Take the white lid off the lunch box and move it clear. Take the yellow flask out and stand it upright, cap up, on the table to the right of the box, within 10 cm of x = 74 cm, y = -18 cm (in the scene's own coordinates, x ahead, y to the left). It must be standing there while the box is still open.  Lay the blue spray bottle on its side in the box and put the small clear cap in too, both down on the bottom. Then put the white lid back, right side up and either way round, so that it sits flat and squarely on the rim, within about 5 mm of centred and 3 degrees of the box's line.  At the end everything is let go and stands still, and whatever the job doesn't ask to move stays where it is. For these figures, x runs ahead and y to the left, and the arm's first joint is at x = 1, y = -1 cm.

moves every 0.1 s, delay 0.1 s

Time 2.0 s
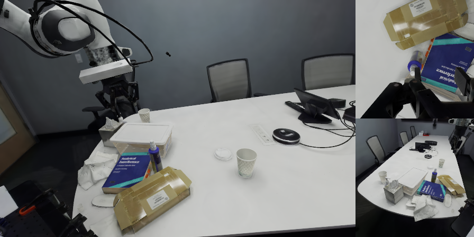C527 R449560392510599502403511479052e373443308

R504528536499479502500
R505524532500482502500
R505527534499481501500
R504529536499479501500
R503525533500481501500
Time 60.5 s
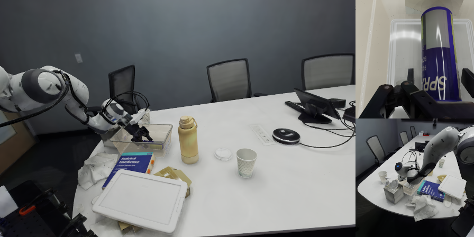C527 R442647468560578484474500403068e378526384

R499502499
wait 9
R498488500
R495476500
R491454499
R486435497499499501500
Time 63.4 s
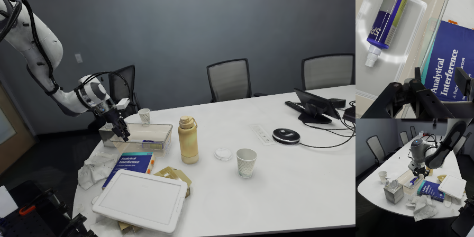C527 R421616442534594493513488402052e382473365

R475486446496486514500
R474486444495485515500
R475487447496487514500
R475487446496486514500
R474487445496486514500
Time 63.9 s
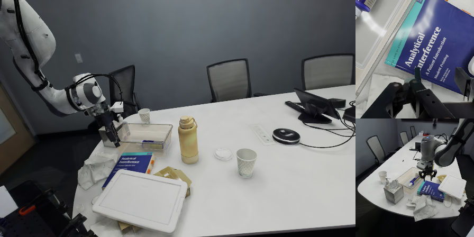C527 R413614428519598493531487406052e386465355

R476488448496487513500
R476487447496486513500
R475487445496485513500
R477488448497486512500
R477491446497487512500
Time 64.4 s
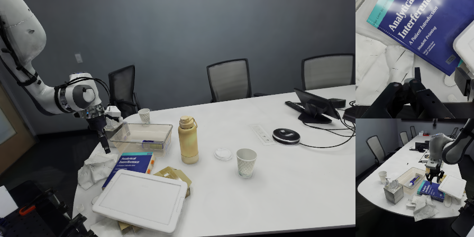C527 R405612414504599490549490413052e389459346

R476493444497487512500
R476495444496487512500
R476500444496487511500
R477504444497488510500
R476508444497489510500
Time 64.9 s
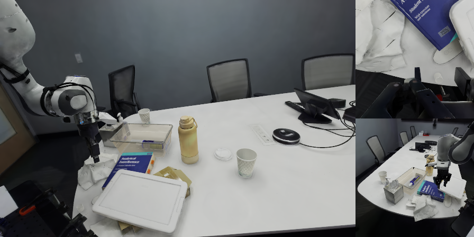C527 R396612399491599486563495423052e389455340

R482506455498492507500e504494484
R484513459499494505500e509499491
R485520462499496503500
R485528461499496502500
R486526467499497502500
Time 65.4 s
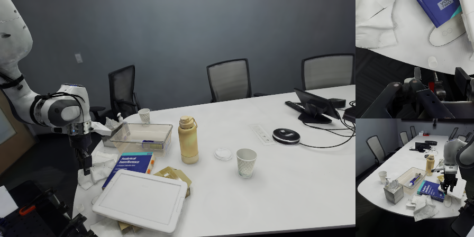C527 R390617387484597484570499428052e392455337

R488527470
R491525474
R492523476e511513513
R491520478e509512512
R492517480
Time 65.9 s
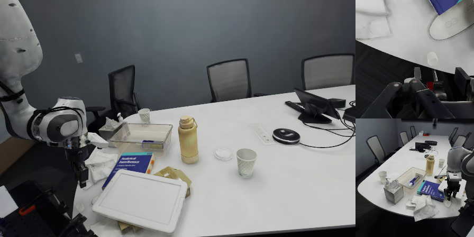C527 R386626380483597484571501430052e397460341

R494512483
R495510484
R496509485
R496509485
R496509484
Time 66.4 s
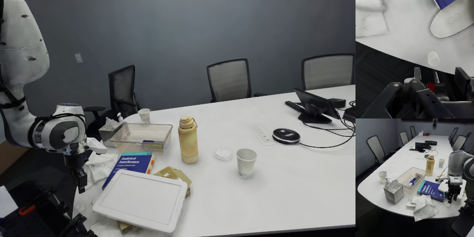C527 R384630378482597484571501430052e400463344

R495509483
R496507485
R497504486
R498502487
R499501488
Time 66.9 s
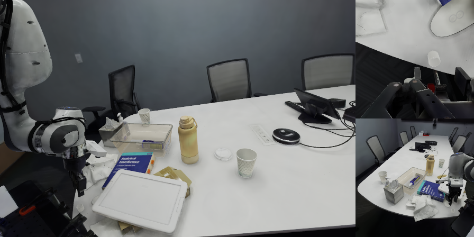C527 R383633376482597484571501430052e400465347

R499500488
R499500488
R498500490
R499499493
R500498497
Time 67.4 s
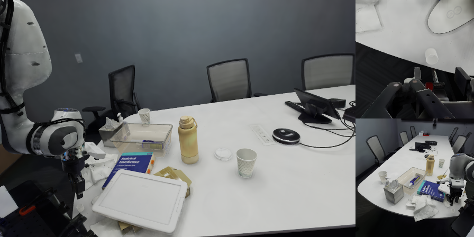C527 R383633374483597483571500430052e400465347

R501497499
R502497500
R502497500
R502497500
R501498500
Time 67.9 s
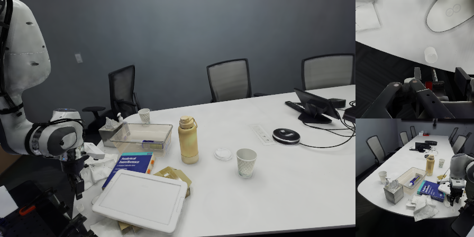C527 R383633374483597483571500429052e399464347

hold
hold
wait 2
R499509499
R498518499
R497529498500499501500
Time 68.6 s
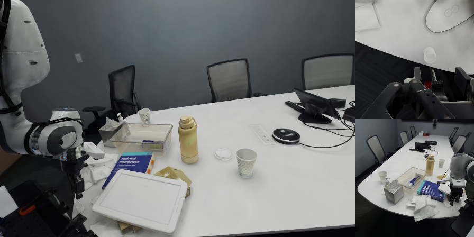C527 R383633373484597483571499430052e399465348

R494537498
R493540500
R495534502
R496531503
R497527503
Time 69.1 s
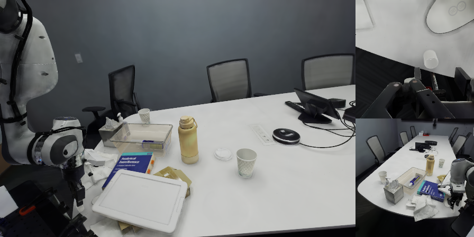C527 R382641371484597482572500430052e399471355

R498525502
R498523502
R498520502
R498519502
R498519502
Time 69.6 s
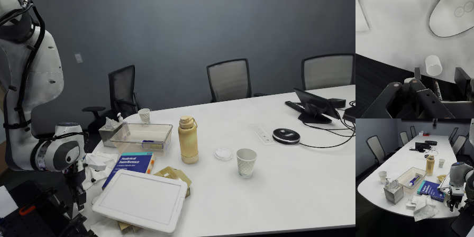C527 R381646371483597482572500430052e400476359

R498519502
R498518502
R499516502
R499513502
R500511502
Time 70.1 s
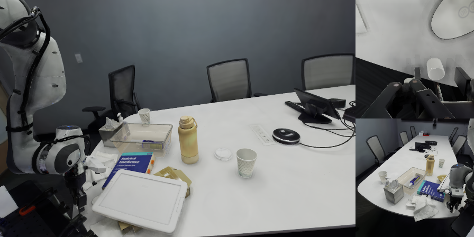C527 R380649371483597482572500430052e400479362

R500510502
R500510502500500500460
R499509502500500500460
R499507502500500500460
R499504501500500500461
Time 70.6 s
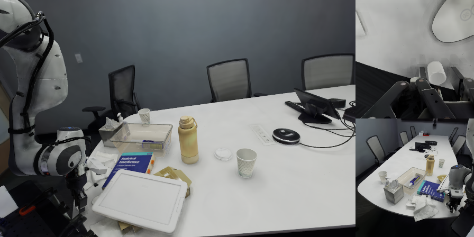C527 R380651371483597482572500430033e400480363

R500501501500500500471
R500500500500500500476
R500500500500500500476
R500500500500500500476
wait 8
R500488501
R500476501
R502455510500503500490
R504435517499506500490
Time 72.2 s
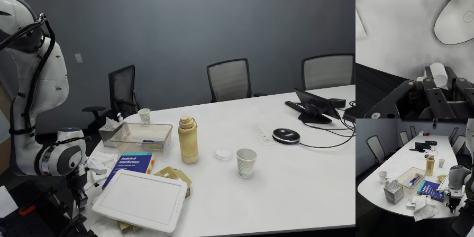C527 R380650372483597483572500430024e400480362

R509434524499509500490
R514440527498511500490
R515451527498512500490
R509466517498509500490
R507475522498509501490
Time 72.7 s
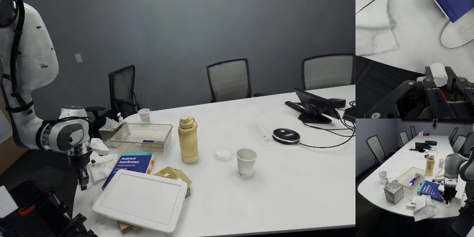C527 R384633385482597487563501422024e401467349

R506480526497511501490
R508480534497513501490
R507483528497511501490
R507483530498511502490
R506483532498512502490
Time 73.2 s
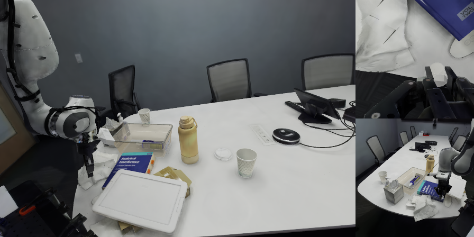C527 R388628398481598489553501415023e401466347

R507482537498513503490
R504485530497511503490e507503498
R504486532497511503490
R504487534497512504490
R505486539498514504490
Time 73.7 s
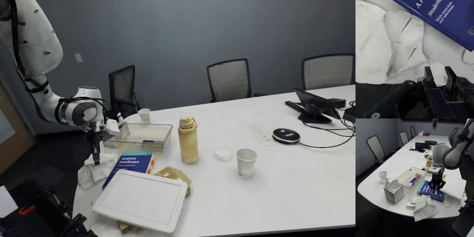C527 R392623411481598492540500409023e401466348

R503488532498511504490
R502487533498511504490
R502486535498512504490
R502485541498513504490
R500487534498511504490
